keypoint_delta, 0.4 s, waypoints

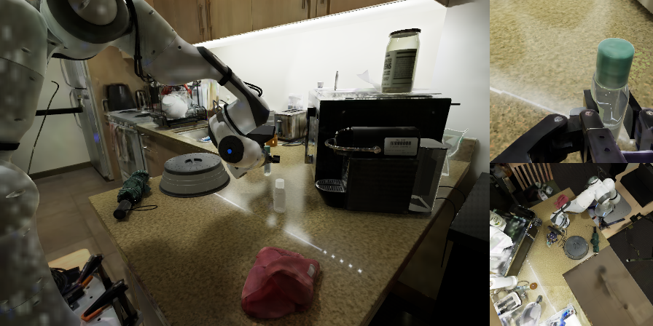R 74 308 883, 33 38 86, 93 0 -36, 24. Camera 379, -1 34 94, 100 4 0

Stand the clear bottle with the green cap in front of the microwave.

R495507492523504489479504506
